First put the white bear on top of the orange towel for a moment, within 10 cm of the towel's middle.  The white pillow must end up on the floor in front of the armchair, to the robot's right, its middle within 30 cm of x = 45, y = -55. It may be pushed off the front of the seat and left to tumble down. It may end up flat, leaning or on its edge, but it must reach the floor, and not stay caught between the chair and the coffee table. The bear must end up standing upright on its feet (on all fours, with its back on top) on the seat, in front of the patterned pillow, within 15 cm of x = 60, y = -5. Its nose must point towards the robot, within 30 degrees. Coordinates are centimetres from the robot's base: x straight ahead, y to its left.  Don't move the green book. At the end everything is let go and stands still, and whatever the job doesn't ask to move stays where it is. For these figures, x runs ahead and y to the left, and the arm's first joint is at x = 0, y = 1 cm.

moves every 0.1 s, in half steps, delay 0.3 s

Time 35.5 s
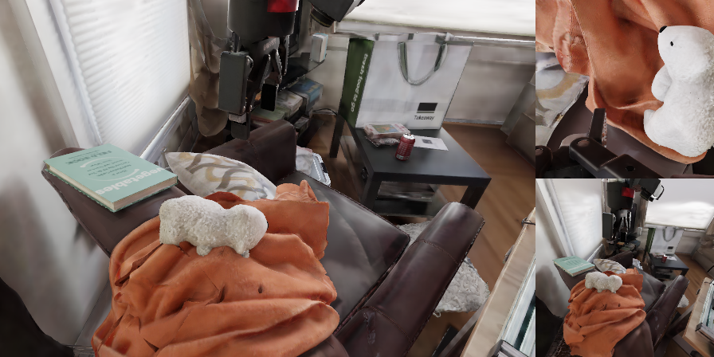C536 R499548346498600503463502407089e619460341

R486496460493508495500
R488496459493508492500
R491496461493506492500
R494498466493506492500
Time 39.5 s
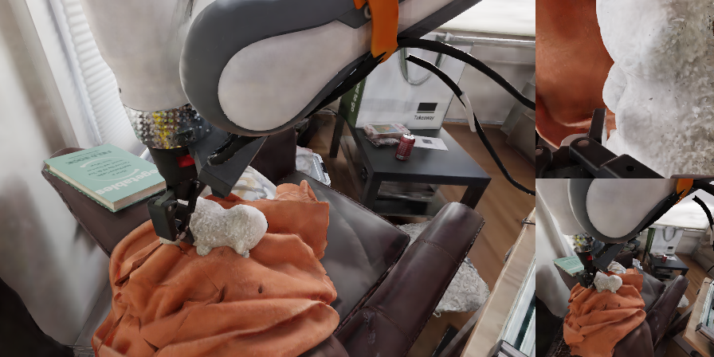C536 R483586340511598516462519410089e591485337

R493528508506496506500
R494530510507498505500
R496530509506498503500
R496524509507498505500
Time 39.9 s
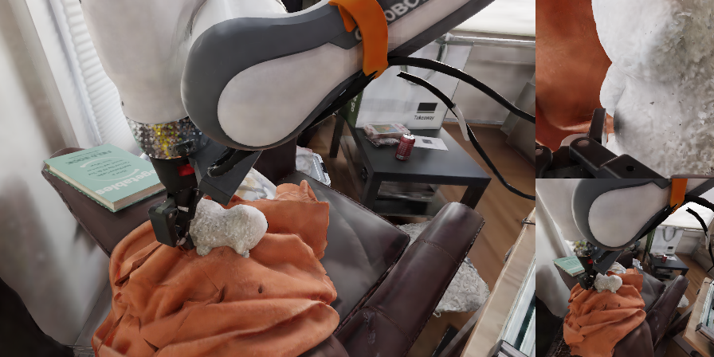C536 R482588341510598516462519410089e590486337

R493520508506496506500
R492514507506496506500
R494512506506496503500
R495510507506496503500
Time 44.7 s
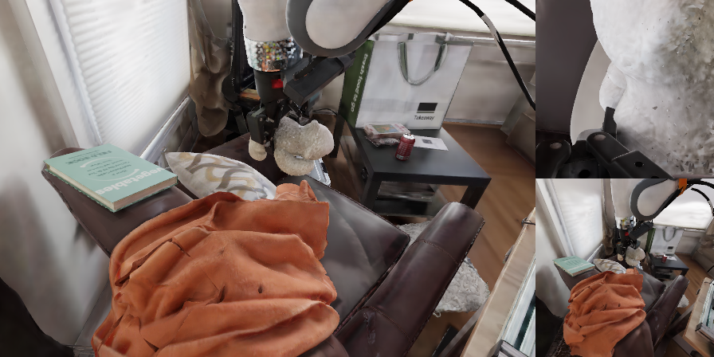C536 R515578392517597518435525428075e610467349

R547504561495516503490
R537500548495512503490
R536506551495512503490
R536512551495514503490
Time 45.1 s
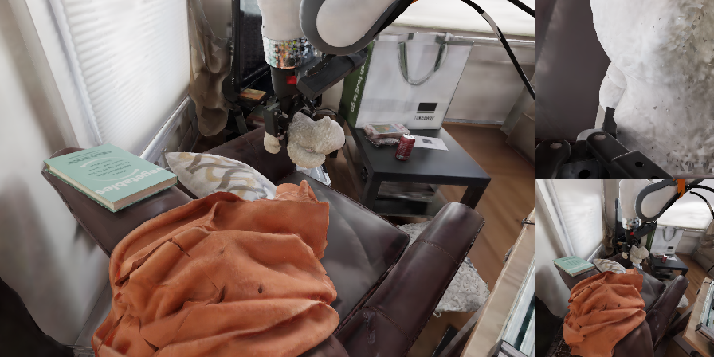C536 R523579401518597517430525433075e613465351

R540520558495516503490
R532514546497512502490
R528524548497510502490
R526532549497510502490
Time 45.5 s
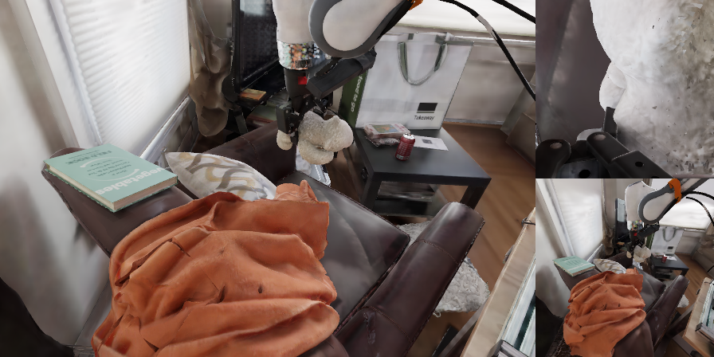C536 R530582410520597515425525438075e614465353

R529544557497510502490
R519538549497508502490
R516546548497506502490
R514552548495506503490
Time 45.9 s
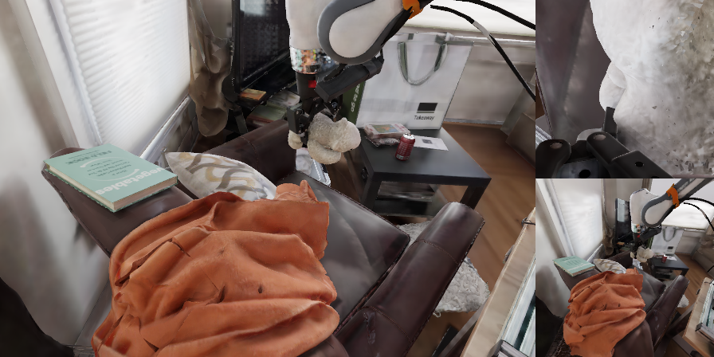C536 R537587417521597514422525443075e615465356

R517562553495506503490
R510550545495504503490
R511556547497504502490
R509560548497504502490
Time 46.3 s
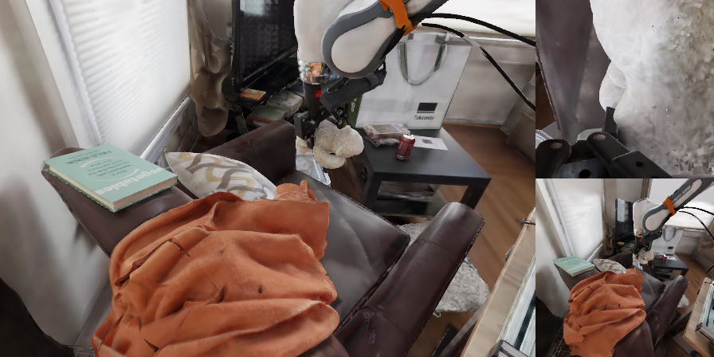C536 R542594424521597513419525447075e613467359

R511568551497506502490
R506556543495504503490
R507560544495504503490
R507562549497504502490
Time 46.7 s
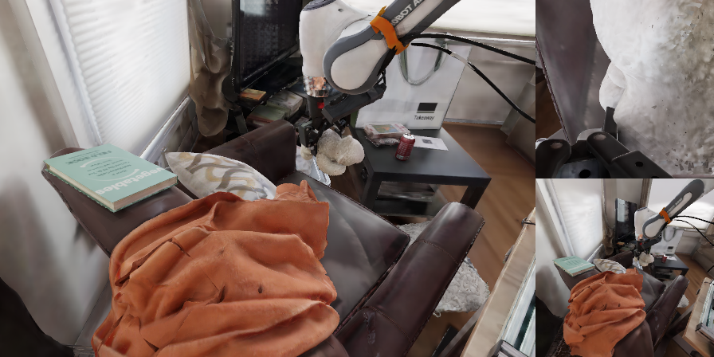C536 R547605431522597512416525451075e609471363

R509570555497504502490
R502556547
R501560553497504502490
R500564556497504502490
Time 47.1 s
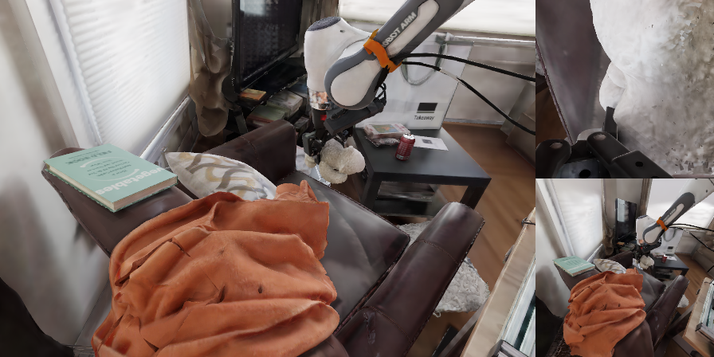C536 R552614436522597511414525455075e606475367

R501572562497504502490
R497560555
R498566557497502502490
R499568558497504502490
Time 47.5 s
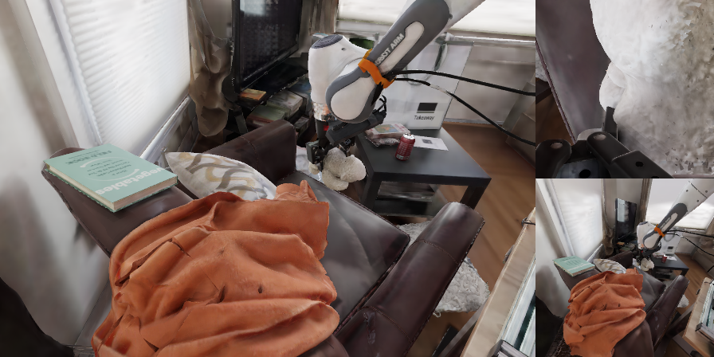C536 R556623441523597510413525458075e604481371

R502576563497506502490
R498562557
R498568557497502502490
R498574557497504502490
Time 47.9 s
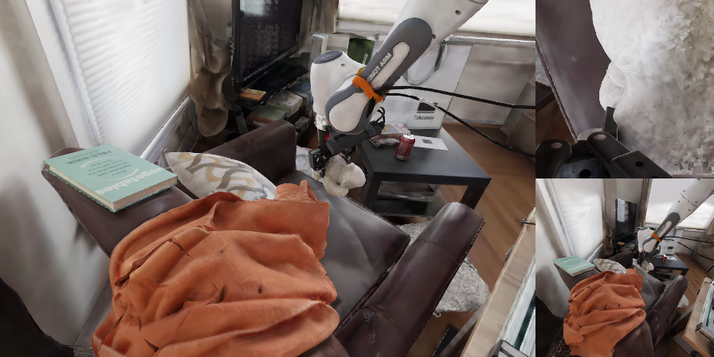C536 R560633446524597509411525462075e601487376

R499582558497504502490
R495570551
R493578548498502504490
R490584543
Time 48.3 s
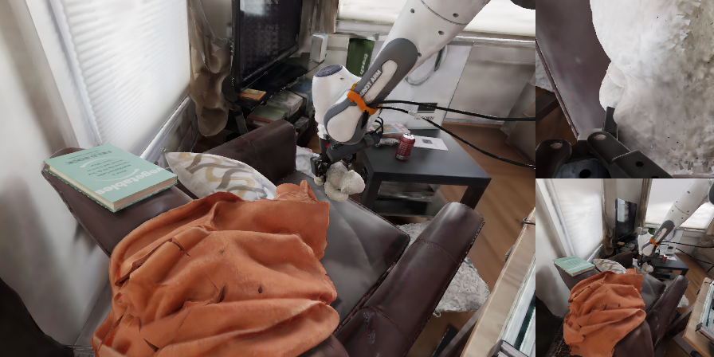C536 R563642452525597508410526465075e599495381

R488588539
R484598532
R481606527495498503490
R476600523495498503490
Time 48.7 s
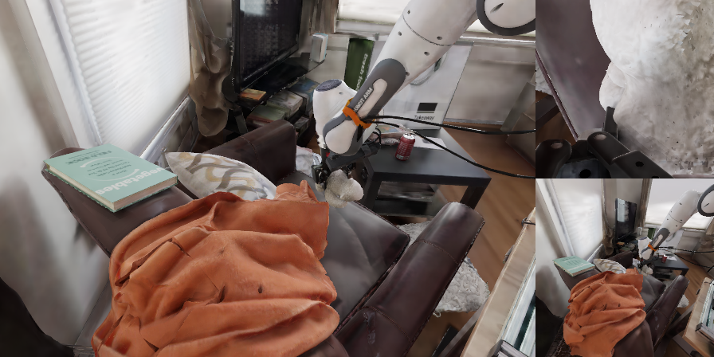C536 R566653456525596508409526467075e597504385

R473594520496498505490
R473582520496498505490
R473570518494498506490
R473560518494500506490
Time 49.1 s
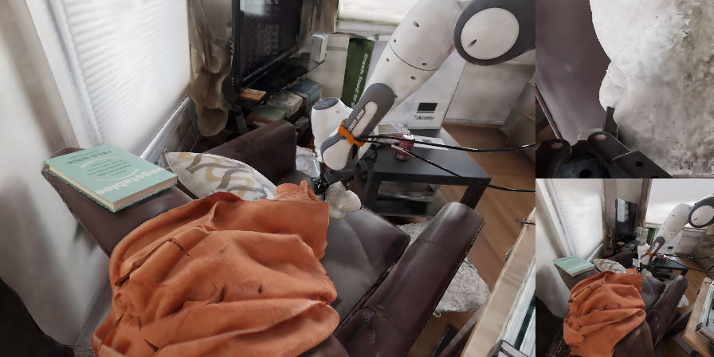C536 R567666457526596508410527467074e595514388

R475550517495500507490
R477542516497500506490
R477536513496500505490
R476532511496500505490
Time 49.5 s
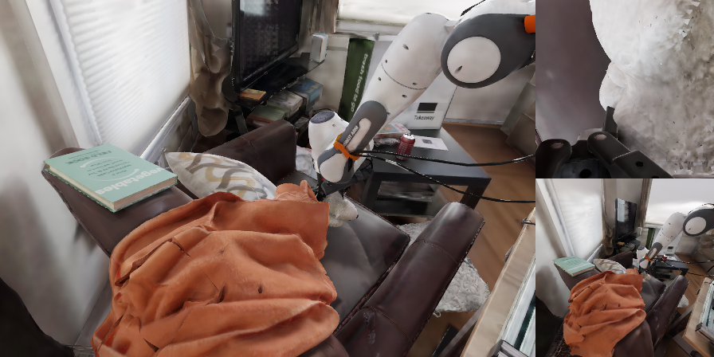C536 R567673457526596508410527467074e595522389

R476532511496500505490
R478532510496500505490
R480530509496500505490
R480524509496500505490
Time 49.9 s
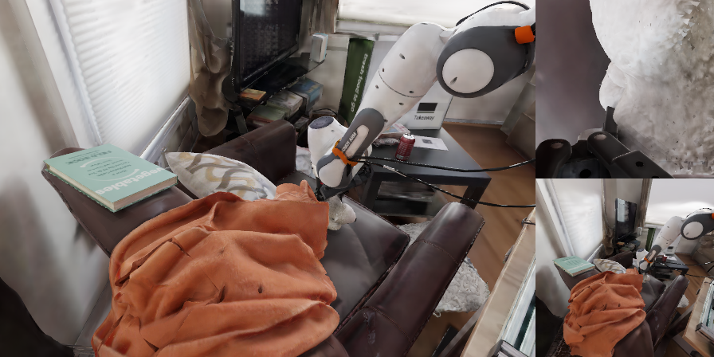C536 R566677458526596509410527466074e595526390

R480518509494500506490
R480514509494502506490
R480512509494502506490
R484510509496500505490
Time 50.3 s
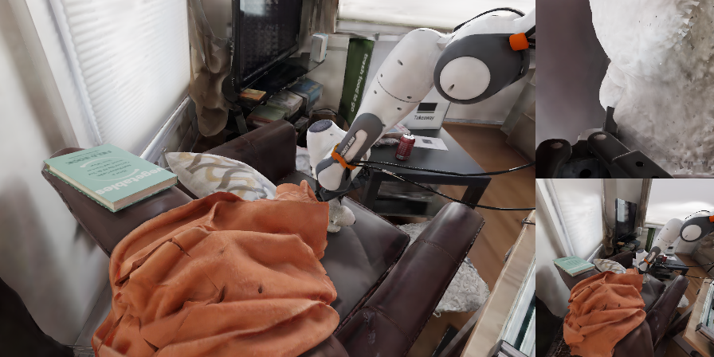C536 R566680458526596509410527466074e595528390

R489508504
R493506500
R495504496
R497504495
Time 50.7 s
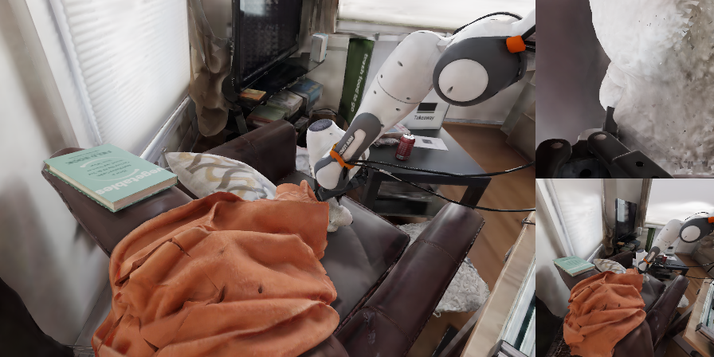C536 R564681460523597507409524467074e595530391

R499504494
R499504494
R499504494
R499504494
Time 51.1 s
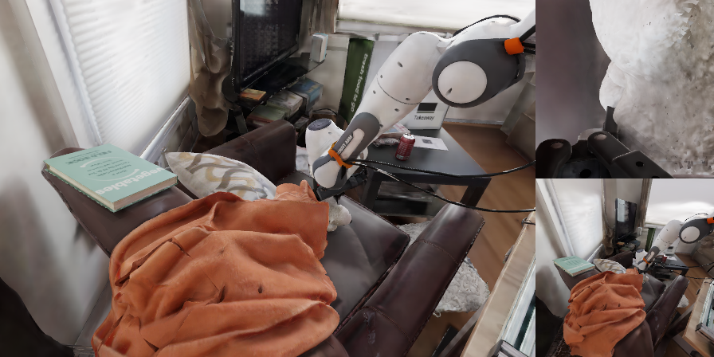C536 R564681460523597507409524466074e596531392

R499504494
R499502494
R500502496
R500502496
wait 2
R500500500500500500515
R500500500500500500515
R500500500500500500515
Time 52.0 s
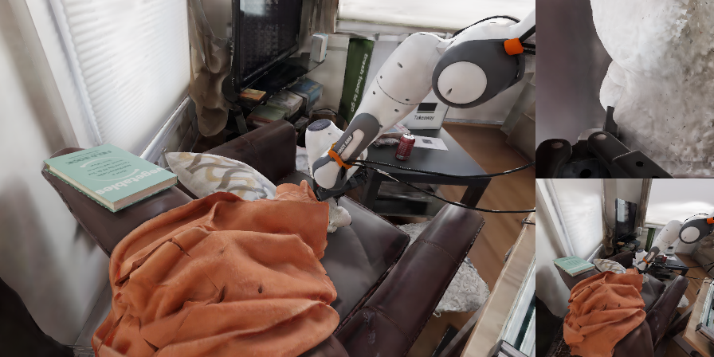C536 R564681459523597506409524466074e596531392

R502496503502500499509
R504490514
R502486520
R504486519
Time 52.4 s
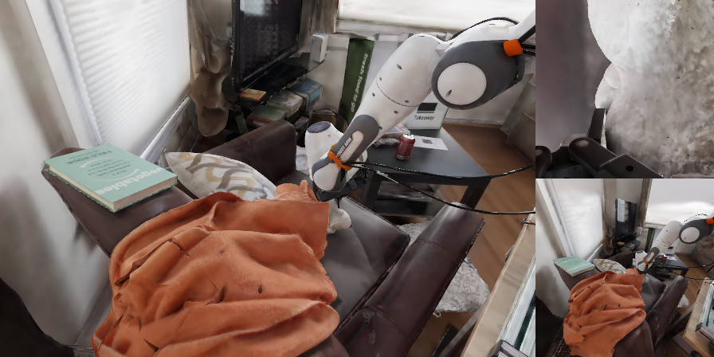C536 R563683457523597505409523465089e596531392

R505488513
R504492507
R503494501
R502494499
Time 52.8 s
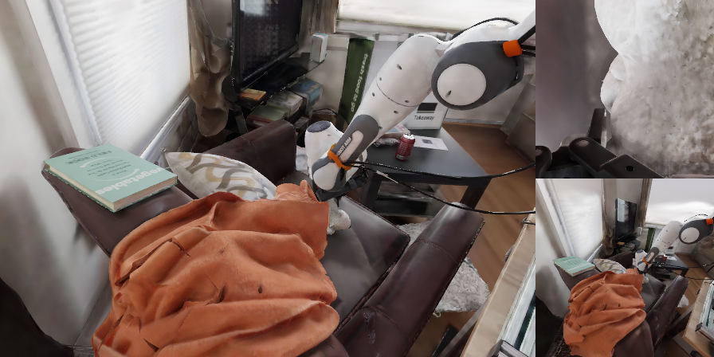C536 R563682459523597506409524466089e596532392

R493460495
R484426493
R481396488
R485378478
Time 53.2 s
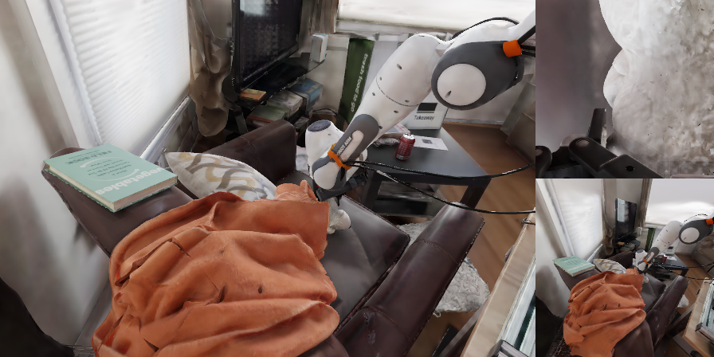C536 R563682460523597506409524466089e596531392

R511370459493502504500
R531368443491502512500
R555368427488502519500
R564368415486500527500
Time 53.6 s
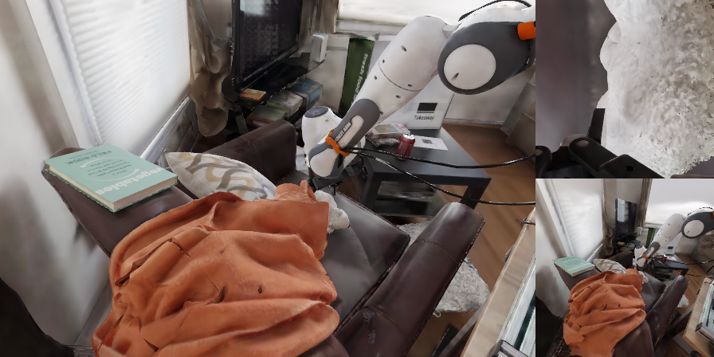C536 R557667461521597509409522466089e596519390

R567366408484500532500
R568364405485498534500
R553398423489498525500
R538432441492498514500
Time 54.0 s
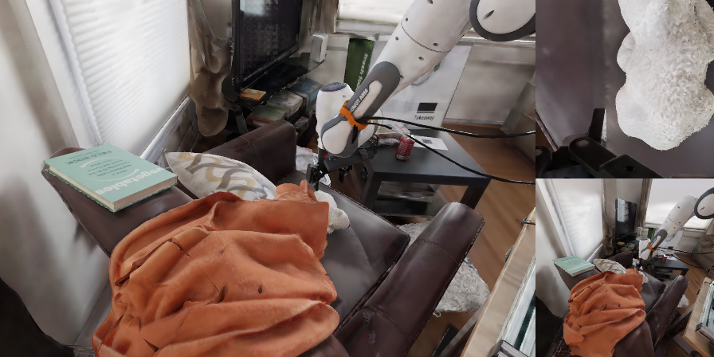C536 R562652456513599506407514466089e601502388

R520466458495498507500
R505488469496498505500
R499500478
R500500484
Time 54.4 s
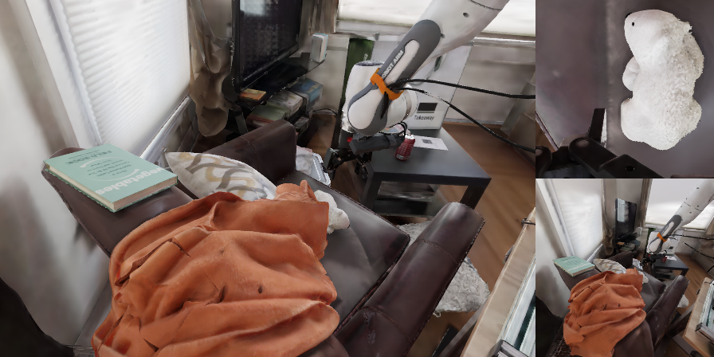C536 R569637449502600501406502466089e612485387

R501498490
R502496496
R500494500
R500494500
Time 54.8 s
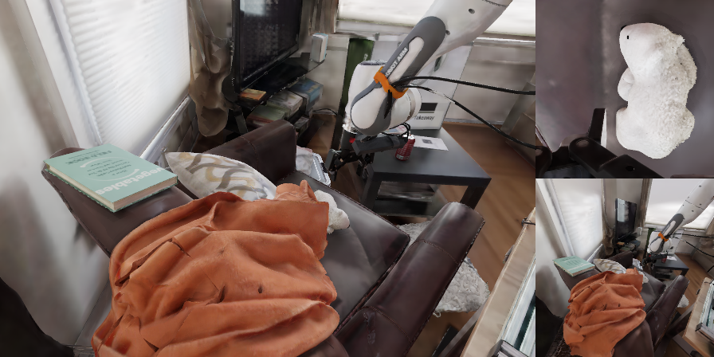C536 R569638446501600500406501466089e613484387

R498498501
hold
hold
hold
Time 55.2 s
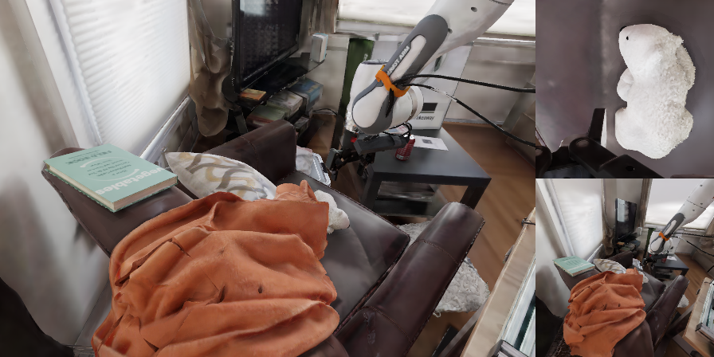C536 R569637446500600500406500466089e614483387

hold
hold
hold
hold
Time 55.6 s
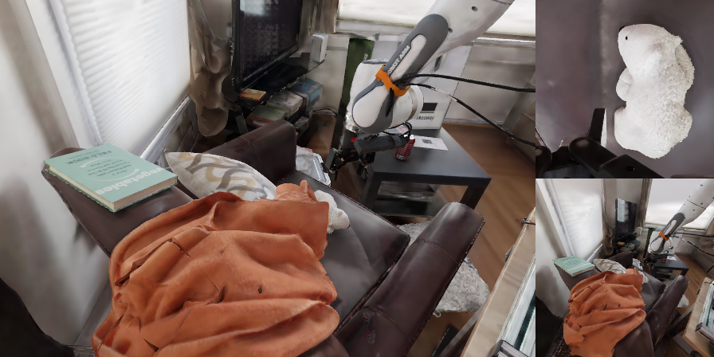C536 R569637446500600500406500466089e614483387

hold
hold
hold
hold
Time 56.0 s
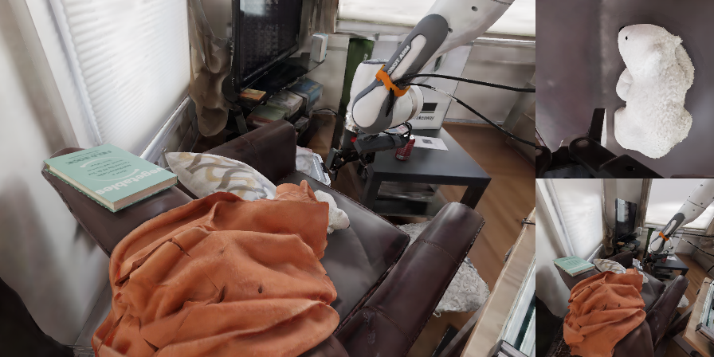C536 R569637446500600500406500466089e614483387

hold
hold
hold
hold
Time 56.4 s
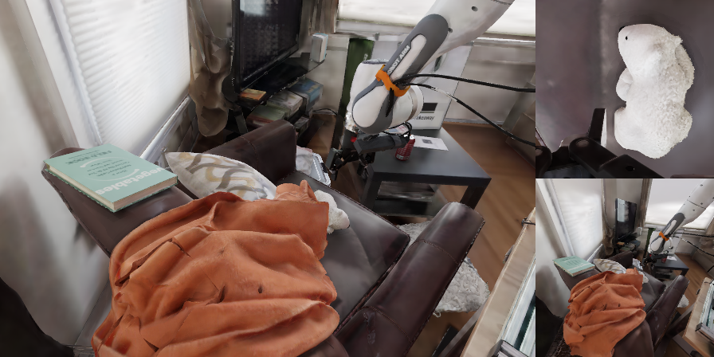C536 R569637446500600500406500466089e614483387

done
